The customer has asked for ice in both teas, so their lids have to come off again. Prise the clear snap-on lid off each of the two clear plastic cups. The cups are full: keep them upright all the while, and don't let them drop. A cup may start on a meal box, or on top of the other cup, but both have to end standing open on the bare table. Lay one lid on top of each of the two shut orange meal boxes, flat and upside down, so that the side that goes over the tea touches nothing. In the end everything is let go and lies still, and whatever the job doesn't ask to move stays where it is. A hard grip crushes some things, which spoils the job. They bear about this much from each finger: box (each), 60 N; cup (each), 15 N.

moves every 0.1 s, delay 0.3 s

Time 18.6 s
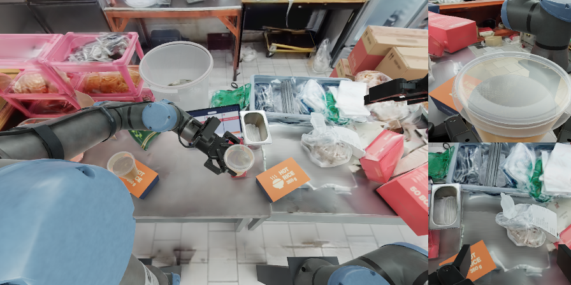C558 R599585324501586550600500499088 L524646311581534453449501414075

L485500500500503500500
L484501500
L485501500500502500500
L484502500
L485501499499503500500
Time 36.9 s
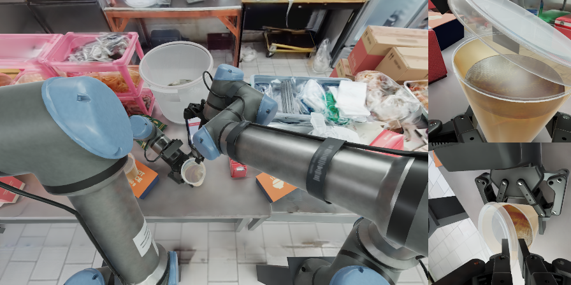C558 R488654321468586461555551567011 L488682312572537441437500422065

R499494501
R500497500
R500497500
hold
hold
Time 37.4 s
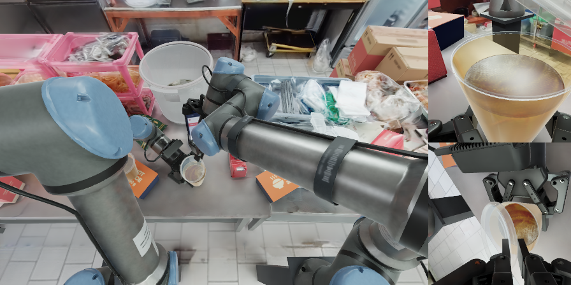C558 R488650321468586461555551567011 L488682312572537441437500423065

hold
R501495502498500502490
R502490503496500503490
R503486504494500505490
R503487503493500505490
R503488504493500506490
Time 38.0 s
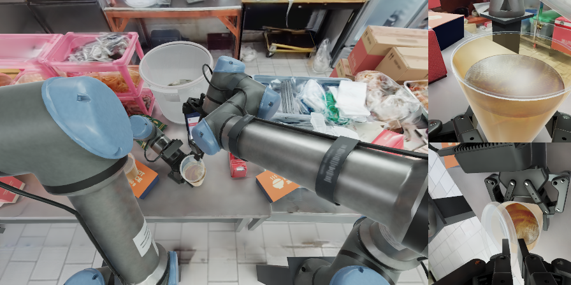C558 R488648322466585459554553566011 L488682312572537441437500422065

R503488504493500505490
R503488504494500505490
R503487504494500505490
R503487504494500505490
R503487504493500505490
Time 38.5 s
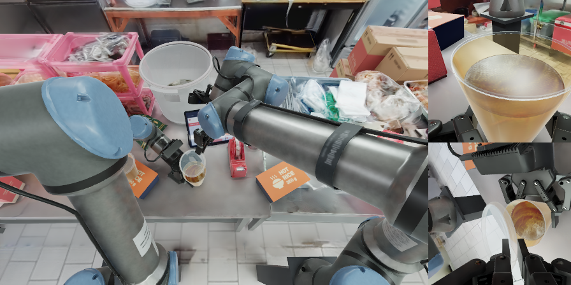C558 R489642323460577451549564559011 L488682312572537441437500422065

R502493503496500503490
R501498501
R500502500
hold
hold
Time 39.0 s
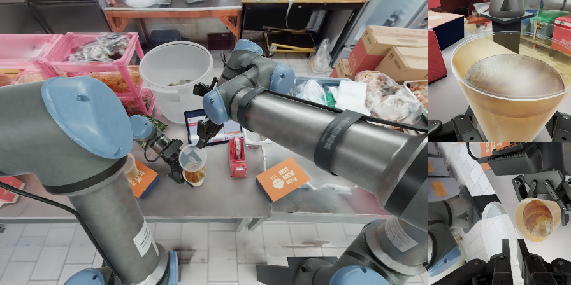C558 R490637325455571446545571555011 L488682312572537441437500422065

hold
R501502497499500499490
R505505490499499495490
R511509479499498489490
R519513468501498483490
R527516459502498479490
R536518454503497474490
R545518452505496471490
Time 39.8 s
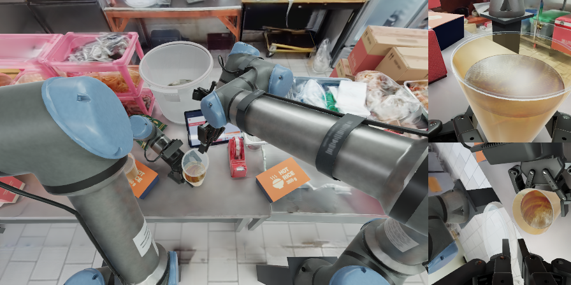C558 R494640318464575445552565555011 L488682312572537441437500422065

R554517454508496468490
R563515458512496466490
R569512465516495465490
R573509474521494466490
R575505485524492469490
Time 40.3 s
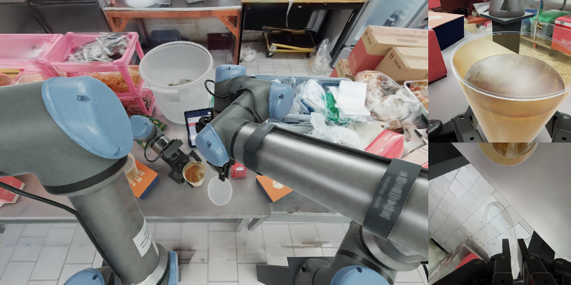C558 R515648298505588452572530563010 L488682312572537441437500422065

R573500496528491472490
R568496507530490475490
R560492516532489479490
R551489524532488483490
R540487528532487487491
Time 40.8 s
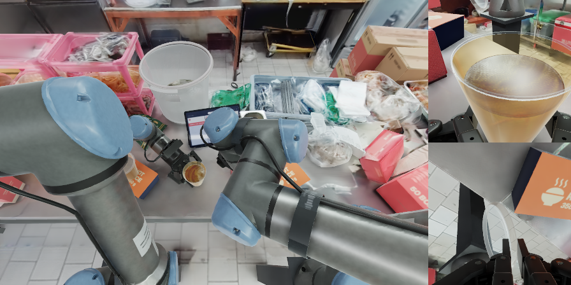C558 R548650292552585491563468571010 L488682312572537441437500422065

R529487531531486491491
R519487530529486494491
R511488529525486497491
R505489525521487499491
R501491520517489500491
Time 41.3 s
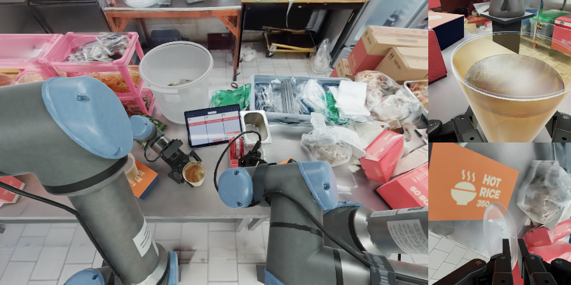C558 R565644304564565542540426554010 L488682312572537441437500422065

R499493514513491500491
R498496509508495500491
R499498504503498500491
hold
hold
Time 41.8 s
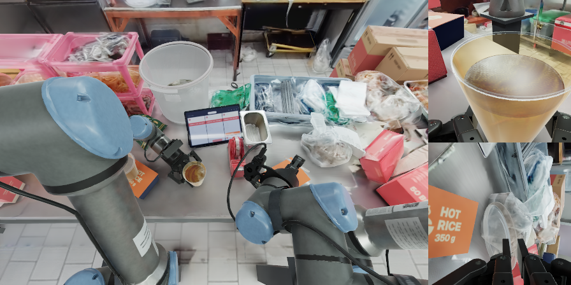C558 R566640313555550567532414539010 L488682312572537441437500422065

hold
hold
R500505500 L501500500500500500522
R500509500 L501500500500500500522
R501513500 L500500500500500500521
R501513500 L500501500500500500509
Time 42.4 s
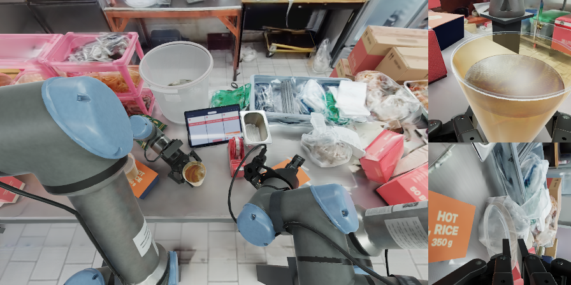C558 R566640313555550567532413538010 L488682312572537441437500422066

R501514500 L496498503
R500513500 L492496506
R500513500 L489494509
R500513500 L489495509
R501514500 L489495509
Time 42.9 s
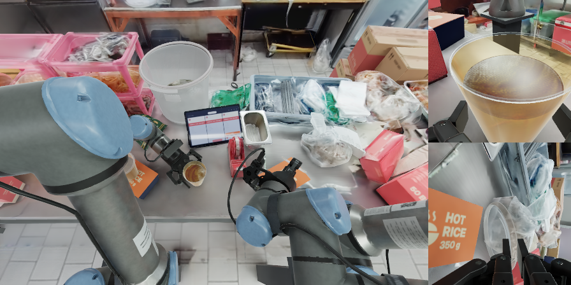C558 R566646313555550567532413539010 L487681313572537441437500422087

R501513500 L489495509
R501513500 L489494509
R501513500 L489495509
R500513499 L489495509
R498512497 L489495509
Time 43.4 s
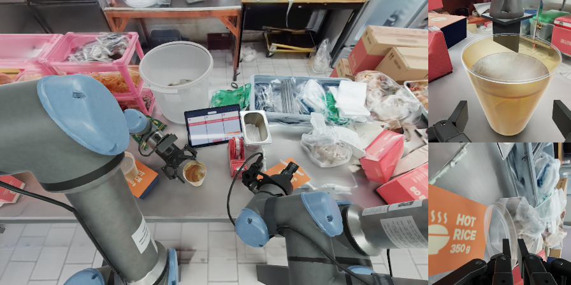C558 R566651313555550567532413539010 L482679317572537441437500422087

R496510495 L490494509
R495509493 L490493508
R494508492 L492490507
R494508492 L494488505
R494508492 L496486503
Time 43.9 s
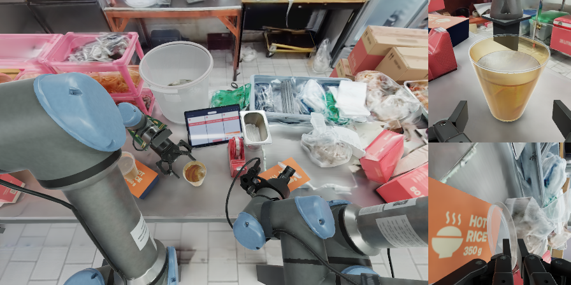C558 R565656312555550567532413539009 L477676321572537441437500422087

R495508493 L497486502
R496506495 L498490501
R497506496 L499495501
R497507495
R497507495
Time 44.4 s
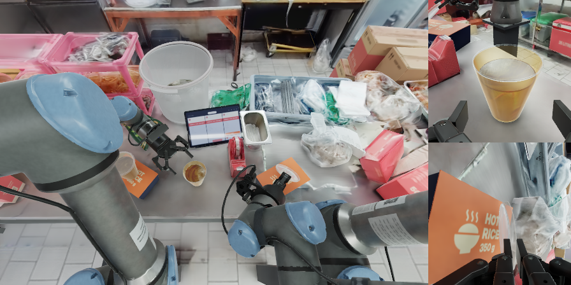C558 R562660308555550567532413539008 L476671322572537441437500422087

R497506496
R497506496
R497506496
R498505497
R500505499500500500514
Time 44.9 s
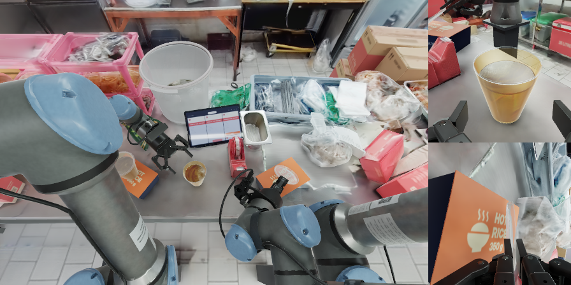C558 R560662307555550567532413539007 L475671322572537441437500422087

R501505500500500500510
R501505501500500500510
R501504501
R501504500
R501504499
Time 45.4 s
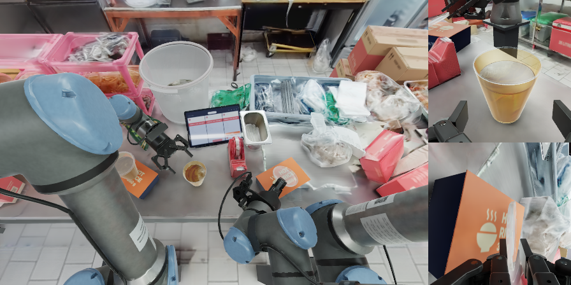C558 R560664306555550567532413539017 L475671322572537441437500422087

R500504499
R500504500
R500503500
R500503499
hold
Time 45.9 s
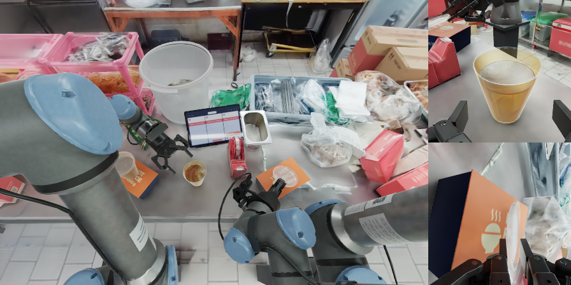C558 R560666306555550567532413539016 L475671322572537441437500422087

R500502499
R500502500
R500503500
R500504500
R500503499
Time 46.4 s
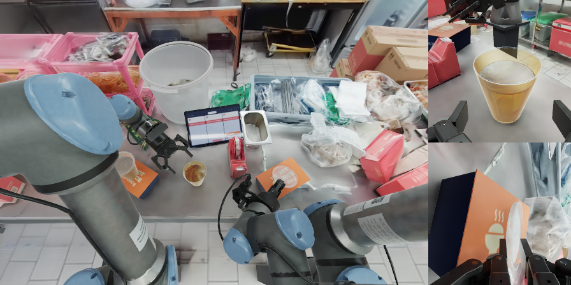C558 R560667306555550567532413539016 L475671322572537441437500422087

R500503499
R500503499
R501502500
hold
hold
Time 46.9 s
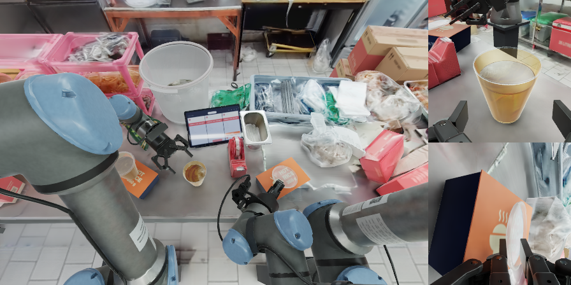C558 R559668305555550567532413539016 L475671322572537441437500422087

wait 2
R498500497 L500495500
R495500494 L500490500
R493500491 L500486500
R492500491 L500486500
R492498491 L500486500
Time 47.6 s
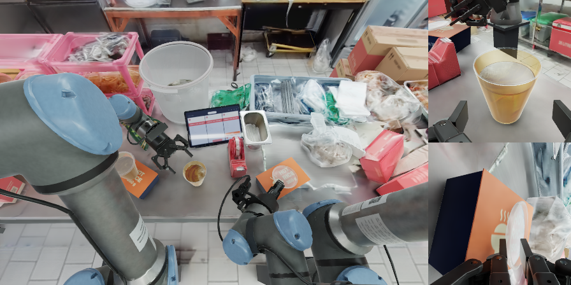C558 R559668304555550567532413539016 L475669322572537441437500422087

R492495492 L500486500
R494491494 L500486500
R496488496 L500486500
R497486498 L500487500
R498486498 L500487500
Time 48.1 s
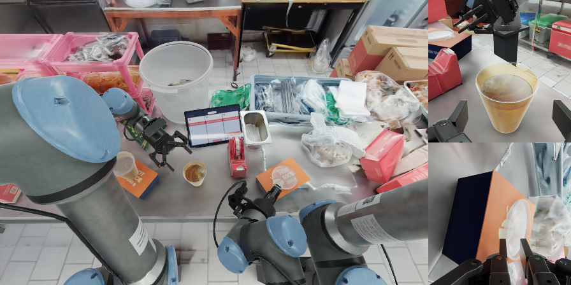C558 R556667301555550567532413539016 L475663322572537441437500422087

R498486499 L500487500
R499486499 L500486500
R498486499500500500540 L500486500
R498486499500500500540 L500486500
R498486499500500500540 L500486500
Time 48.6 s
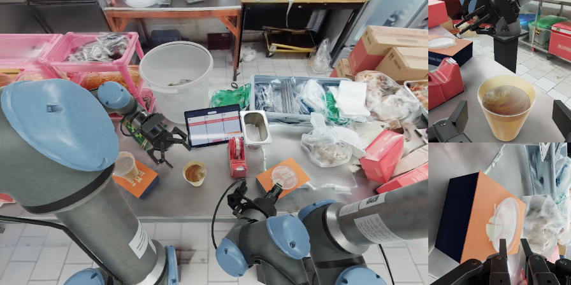C558 R555661300555550567532413539016 L475657322572537441437500422087

R499486499500500501540 L500486500
R499486498500500501540 L500486500
R498486498500500501534 L500487500
R498491499500500500522 L500492500
R499496500500500500510 L500496500
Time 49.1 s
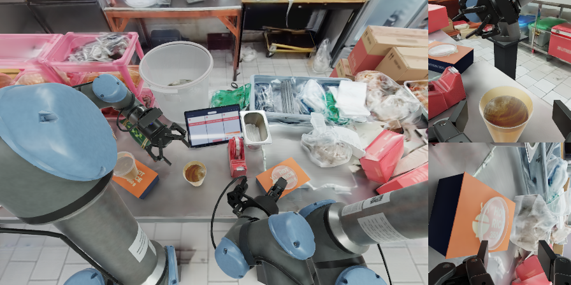C558 R555654300555550567532413538066 L475650322572537441437500422087

hold
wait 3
L495499501500499500500
L482494504500494500500
L462487506500486500500
L443480506500479499500
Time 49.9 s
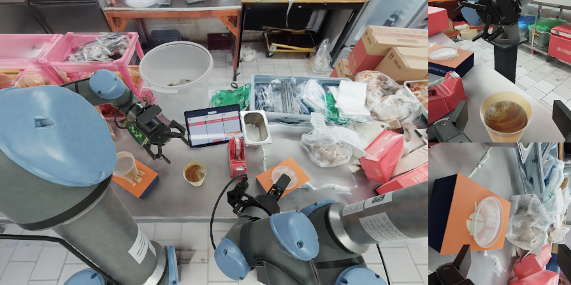C558 R555652299555550567532413538088 L475648322572537442437500422087

L430476503499474499500
L422473498500470499500
L420473492499468499500
L422474486500467499500
L429477482500468499500
